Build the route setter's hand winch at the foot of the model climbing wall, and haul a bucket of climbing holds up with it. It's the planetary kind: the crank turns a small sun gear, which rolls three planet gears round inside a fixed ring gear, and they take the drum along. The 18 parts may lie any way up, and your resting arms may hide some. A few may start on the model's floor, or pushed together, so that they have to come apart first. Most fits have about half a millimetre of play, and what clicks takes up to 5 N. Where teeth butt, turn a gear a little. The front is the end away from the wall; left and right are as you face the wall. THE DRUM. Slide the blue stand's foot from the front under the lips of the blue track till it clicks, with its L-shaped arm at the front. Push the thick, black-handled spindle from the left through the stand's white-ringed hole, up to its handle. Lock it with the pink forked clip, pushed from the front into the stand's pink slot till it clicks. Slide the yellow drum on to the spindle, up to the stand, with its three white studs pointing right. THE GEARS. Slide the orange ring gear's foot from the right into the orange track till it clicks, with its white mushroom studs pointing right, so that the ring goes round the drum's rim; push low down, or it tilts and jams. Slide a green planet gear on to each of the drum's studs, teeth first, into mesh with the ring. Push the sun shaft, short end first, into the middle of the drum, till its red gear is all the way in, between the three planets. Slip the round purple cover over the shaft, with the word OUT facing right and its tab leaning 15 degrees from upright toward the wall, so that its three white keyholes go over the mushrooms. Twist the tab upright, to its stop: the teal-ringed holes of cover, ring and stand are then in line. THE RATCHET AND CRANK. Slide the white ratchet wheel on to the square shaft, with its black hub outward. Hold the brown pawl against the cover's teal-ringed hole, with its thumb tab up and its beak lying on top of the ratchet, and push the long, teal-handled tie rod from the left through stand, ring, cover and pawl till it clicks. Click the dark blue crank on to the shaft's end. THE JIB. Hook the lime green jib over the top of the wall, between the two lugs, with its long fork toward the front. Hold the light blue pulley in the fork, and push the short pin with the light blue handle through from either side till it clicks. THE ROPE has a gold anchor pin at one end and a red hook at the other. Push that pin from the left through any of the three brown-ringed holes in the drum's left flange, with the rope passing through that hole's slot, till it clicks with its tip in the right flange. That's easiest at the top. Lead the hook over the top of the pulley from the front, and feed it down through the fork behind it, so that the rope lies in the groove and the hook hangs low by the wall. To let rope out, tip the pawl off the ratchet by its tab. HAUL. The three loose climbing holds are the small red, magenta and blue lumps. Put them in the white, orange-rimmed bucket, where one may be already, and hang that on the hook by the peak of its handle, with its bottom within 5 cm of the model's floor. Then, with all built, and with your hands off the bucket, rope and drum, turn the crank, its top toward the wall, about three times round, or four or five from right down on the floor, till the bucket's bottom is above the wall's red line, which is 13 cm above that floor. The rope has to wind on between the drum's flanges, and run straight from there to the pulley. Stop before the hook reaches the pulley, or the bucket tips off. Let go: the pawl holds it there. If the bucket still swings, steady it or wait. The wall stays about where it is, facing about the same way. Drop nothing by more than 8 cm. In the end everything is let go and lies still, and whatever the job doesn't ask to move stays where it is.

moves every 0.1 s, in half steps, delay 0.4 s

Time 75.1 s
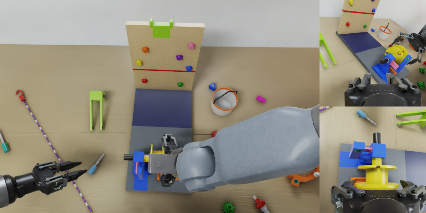C563 R505705308473591531503469595102e583565287 L451688297575552541563462433036e369593199

R506486496
R512470493
R529452484500498498500
R543442477498498496500
R545464485498498494483
R538492496498496494483e498464474
R550506499496496494487e493468478
R562506506498496492500
R596508510497496488500
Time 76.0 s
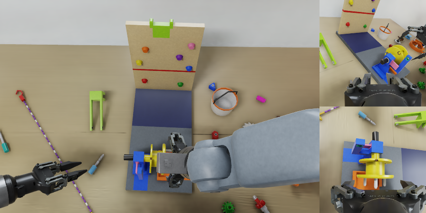C563 R511695306474592530502469595101e589558280 L451688297575552541563462433036e369593199

R622512507493494484500
R635512514493494484500
R635510518495494484500
R637510518495496482500
R635510516495494484500e542500468
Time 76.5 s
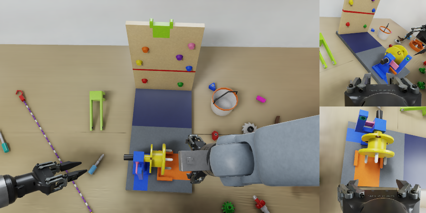C563 R528697306480594526494472596086e593551273 L451688297575552541563462433036e369593199

R635510518495494484500e546506471
R633512516495496484500
R633510518495494484500
R637510516493494484500
R639510518495494482500e527512490
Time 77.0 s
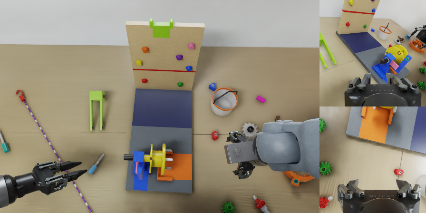C563 R563700309493598519483480596086e601548264 L451688297575552541563462433036e369593199

R637510518495494482500e531518492
R634514512493496484500
R637512514495494484500
R624510511495494486500
R610508511495496486500
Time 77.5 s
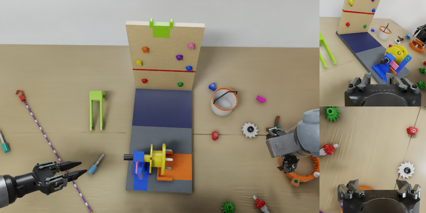C563 R596704313506599514473488596086e606550262 L451688297575552541563462433036e369593199

R597508512497496488500e522524503
R596508508497496488500e526526500
R556504503496500492500
R518500503
hold
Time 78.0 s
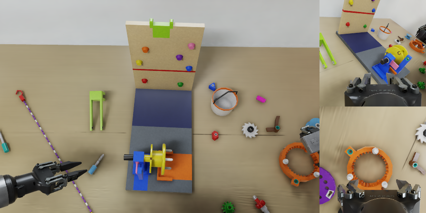C563 R626707316518598510466496594086e609554263 L451688297575552541563462433036e369593199

hold
hold
R508524498
R514550497500500502500
R516558495
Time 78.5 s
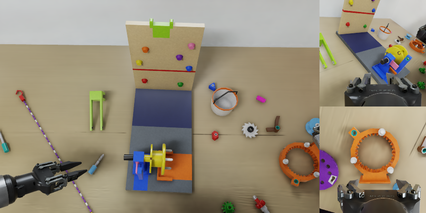C563 R636708317522597509465500594086e612558264 L451688297575552541563462433036e369593199

R514550499
R510540505
R512536505
R508520504
R504506502
R502498502500502500460e508502494
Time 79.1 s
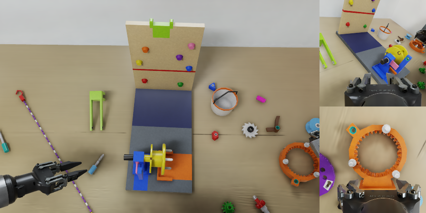C563 R638719316521597508465500594086e614565268 L451688297575552541563462433036e369593199

R502500502500502500460e508502494
R502498502500500500460
R500500500500500500460
R500500500500500500460
R500500500500500500460
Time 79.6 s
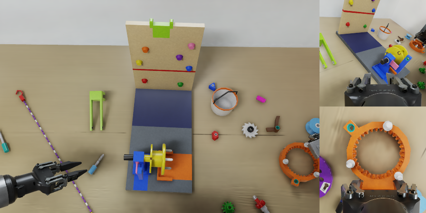C563 R639722317521597508466500594073e615569270 L451688297575552541563462433036e369593199

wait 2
R500474500
R500450500
R498438504
R498438502
R498462500
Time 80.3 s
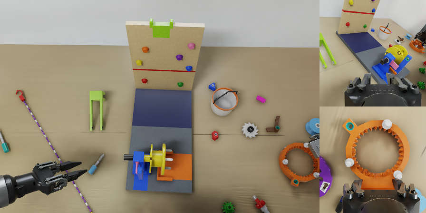C563 R640721316521597508466500594070e615567268 L451688297575552541563462433036e369593199

R498486500e505492486
R496500496e506502492
hold
hold
hold
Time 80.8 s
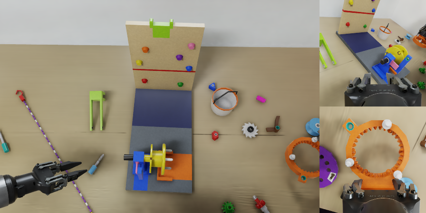C563 R640710317521597508466500594070e614560263 L451688297575552541563462433036e369593199

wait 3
R471482480502512506490 L498500500
R445464457503524512490 L498498500502500500500
R411460447503532522490 L496498500502500502500
R391464441502538530490 L496500498502500502500
R381470449504536536490e543492414 L498498500504500502500
R381476453504534538490e549506411 L498498500
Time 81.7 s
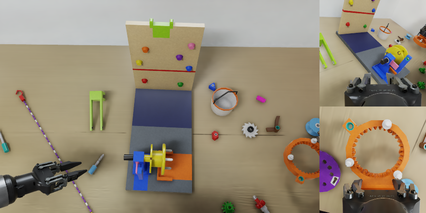C563 R636707314519598508472498596070e616558259 L451688297575552541563462433036e369593199

R378482463501532544490 L498498498502500502500
R376484468501528546490 L496498500504500504500
R377490475503522548490 L496498500
R375496478505518552490e554562441 L496496500504500502500
R377502485505512554490e557586451 L496496502504500504500
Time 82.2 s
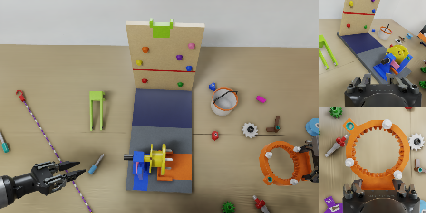C563 R605698301488599508510493599070e626556238 L450688297574553542564465432036e369592198

R374506492505508556490 L496498500
R380512499505504554490 L498496500504500502500
R388518503505500554490 L496496502504500504500
R415518507505496542490 L498498500504500504500
R459512510503500522490
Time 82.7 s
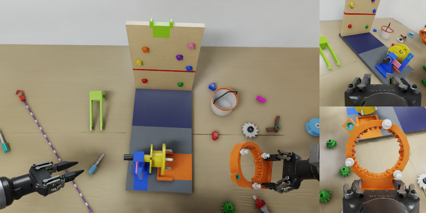C563 R576697297450585515526498597070e637570226 L449687297572554544565468431036e370591197

R461514510503498520490e488486573 L498498500
R425526512506490536490 L496498500504500502500
R401542510505486544490 L494498500
R423550509504486534490 L496498500504500502500
R449544511503488524490e467580574 L498498500504502504500
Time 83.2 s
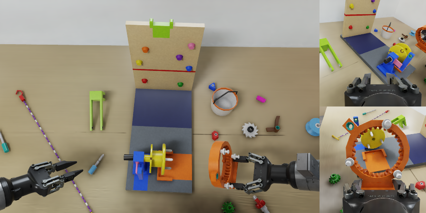C563 R554700298423561517524503597070e644597225 L449687297571555545566472431036e370590196

R467532518503494516490e484572533 L498498500
R475522519503496514490 L496496502504500502500
R463526522505492516490 L494496502504500504500
R450536527507490520490e484624497 L496496500
R455540521505494516490 L498496500504500502500
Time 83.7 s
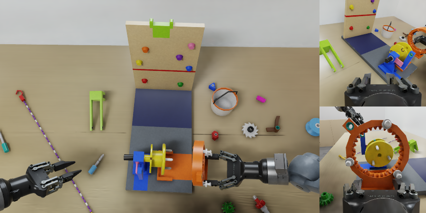C563 R534707301407534510511503599070e634605257 L448687297569555546567475429036e370589195

R463540516500500502490 L496496500504500504500
R479520509
R494506502
R504502500
hold
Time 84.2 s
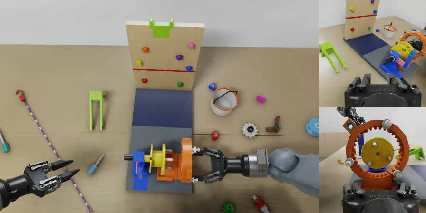C563 R523714306403522504504501600070e630624261 L446686297568556548567479429036e371588194

hold
hold
hold
hold
R511480483502500494490
R520458467505502486490
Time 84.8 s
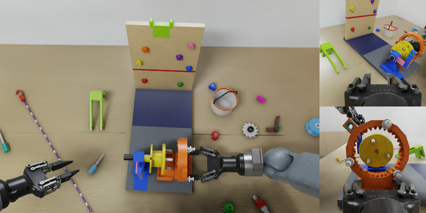C563 R522716306403522504504500600070e629625263 L446686297567556548567480429036e371587193

R526444464505502484490
R524438463505502486490e542428440
R538442468505504484490e540432428
R546446471505504482490
R566436466505506480490
R585426459507510478490
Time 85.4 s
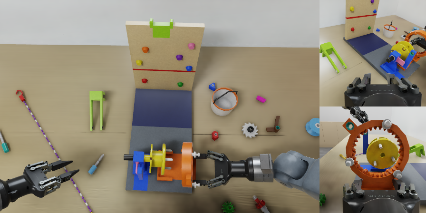C563 R528709301406532507506497600070e636616252 L446686297567556548567480429036e371587193

R591422457507514480490
R585422453505516482490
R585428447505518486490
R586436441505520488490
R583458427500526494490
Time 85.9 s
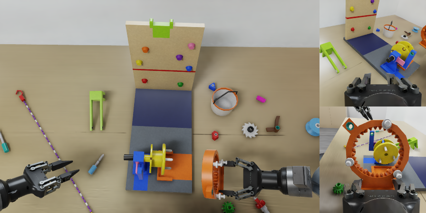C563 R547696291415550515512492599070e645605217 L446686297567556548567480429036e371587193

R577474412498528498490
R518528429493522514490
R462570460492518530490
R424582495492504532490e531538546
R412574533496496528490e560556600
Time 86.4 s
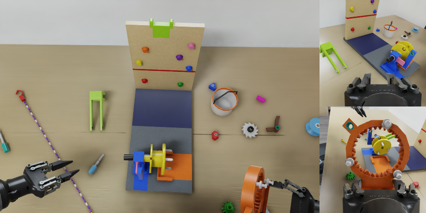C563 R571682274425558531530488595070e634611169 L446686297567556548567480429036e371587193

R408554559501488524490
R414550557499484520490
R429538556501484516490
R441532549501486512490
R440528561503484510490e468640532
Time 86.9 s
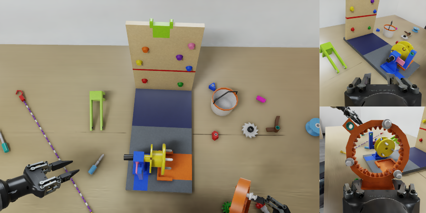C563 R557697272416541534538500593070e634618171 L446686297567556548567480429036e371587193

R434522572505482512490
R454514569505488510490
R477514557504490504490
R483516545504490502490
R481516545504492504490
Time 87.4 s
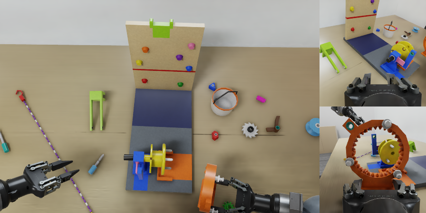C563 R538706285406529521523504597070e639636199 L446686297567556548567480429036e371587193

R471524556504488506490
R462530570504482508490
R462530558504488506490
R470532538
R483522513
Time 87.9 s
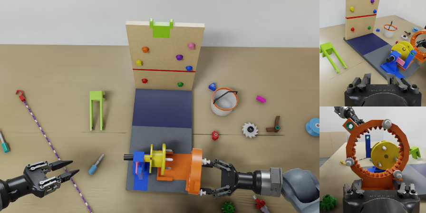C563 R529711298403522510510501599070e628659211 L446686297567556548567480429036e371587193

R494506506
R502498504
hold
hold
hold
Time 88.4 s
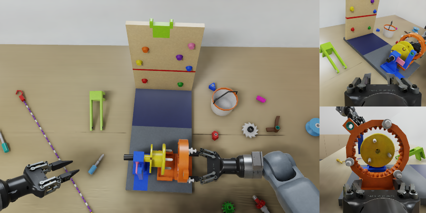C563 R522716306402519505505500600070e618669222 L446686297567556548567480429036e371587193

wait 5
R500504502500498502490
R498510504
R496512502
R492508498
R490504497
R490502499
R488502499e503496510
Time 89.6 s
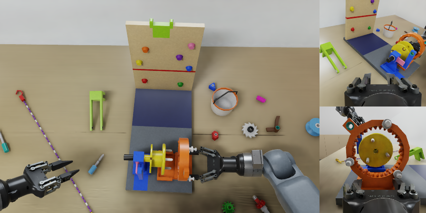C563 R522717307402519504504500600070e617670223 L446686297567556548567480429036e371587193

R486500499e503494510
R488500495
R490500497
R488500497
R486500499
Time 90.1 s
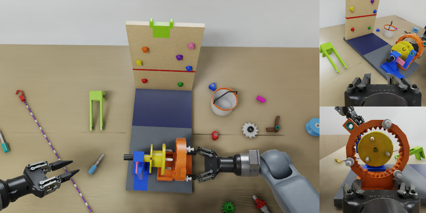C563 R519718307402519504504500600070e617670224 L446686297567556548567480429036e371587193

R484500499
R490500499
R490500499
R488500499
R484500501
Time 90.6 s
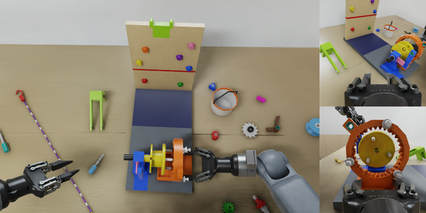C563 R517718307402519504504500600070e617670224 L446686297567556548567480429036e371587193

R488500499
R490500499
R488500499
R484500499
R488500499
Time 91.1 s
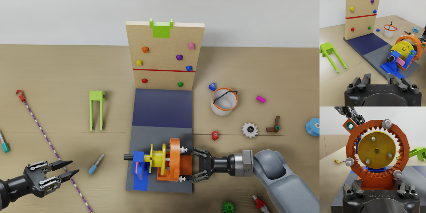C563 R515718307402519504504500600070e616671225 L446686297567556548567480429036e371587193

R490500499
R488500499
R484500499
R488498499
R490498499
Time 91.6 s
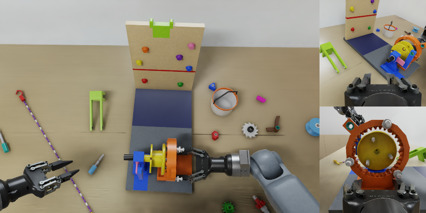C563 R513718307402519504504500600070e615671225 L446686297567556548567480429036e371587193

R486500499
R482498499
R486498499
R488498499
R484498499
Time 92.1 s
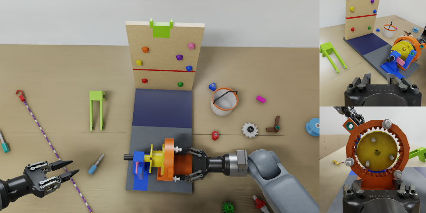C563 R511718307402519504504500600070e615672225 L446686297567556548567480429036e371587193

R482498499
R486498499
R500500500
hold
hold
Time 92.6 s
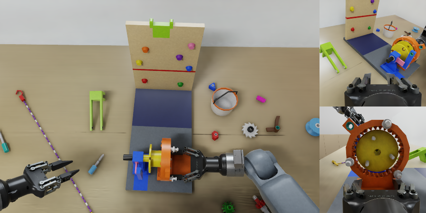C563 R508718307402519504504500600070e614673225 L446686297567556548567480429036e371587193

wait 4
R498500500500500500514
R498500500500500498506
hold
R502502496
R502502498
hold
hold
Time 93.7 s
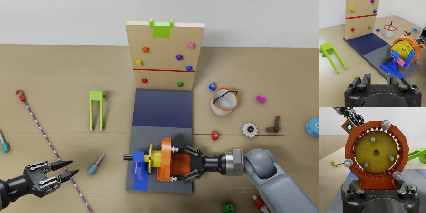C563 R508717307402519504504500600076e614673226 L446686297567556548567480429036e371587193

hold
R514500499
R526498498
R550492497
R566488494
R553492487500498494460
R529498478501494490460
R514494465503490486466
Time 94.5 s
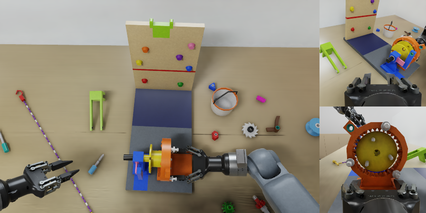C563 R512717307402519504504500600076e616671225 L446686297567556548567480429036e371587193

R517496457503488482485
R521492447503486478495
R524492439503484476500
R526488433504482474500
R526488429504482472500
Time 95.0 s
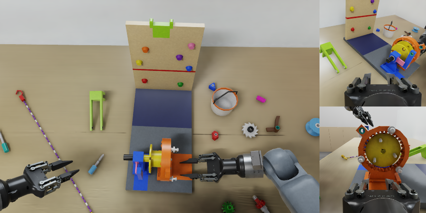C563 R522715300404529498498498600033e624662222 L446686297567556548567480429036e371587193

R529486422506480468500
R531486416506478466500
R534484408506476464500
R536484404504474462500e529432486
R518486439503484480500e515466491
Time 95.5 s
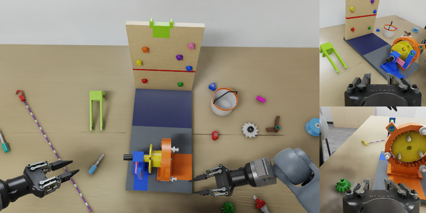C563 R530714286415551487484498599032e634650219 L446686297567556548567480429036e371587193

R497490480502494498500
hold
hold
hold
hold
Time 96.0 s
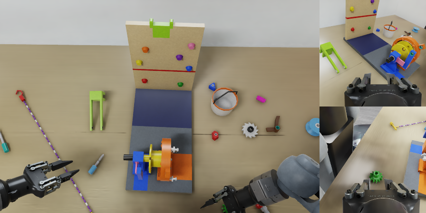C563 R537711268434572477467500595032e641636216 L446686297567556548567480429036e371587193

R480520495
R463538490500502504500
R457540485500504506500
R467538486
R471530488
R475528490
R486516495
